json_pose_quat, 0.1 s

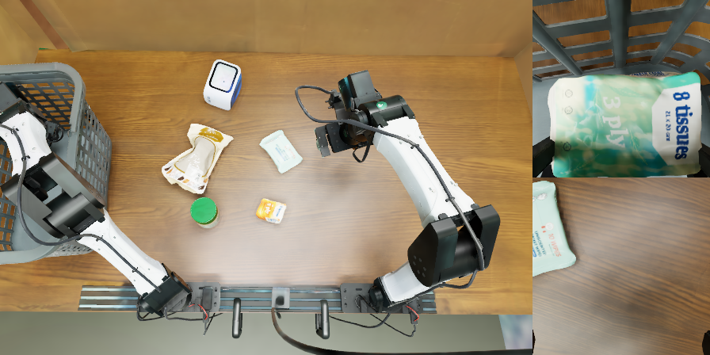R 372 -139 169, 27 7 -96, 28 -96 1, 97. L 370 651 95, 6 50 -86, 100 -7 3, 72. Camera 11 48 914, 33 -1 -94, 1 -100 1
{"right": {"position": [0.372, -0.139, 0.169], "rotation": [0.017, -0.980, -0.141, -0.142], "gripper": 0.097}, "left": {"position": [0.370, 0.651, 0.095], "rotation": [0.169, -0.702, -0.662, -0.202], "gripper": 0.072}}

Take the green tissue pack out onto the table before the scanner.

{"right": {"position": [0.372, -0.140, 0.169]}, "left": {"position": [0.368, 0.644, 0.111], "rotation": [0.161, -0.708, -0.657, -0.203], "gripper": 0.066}}
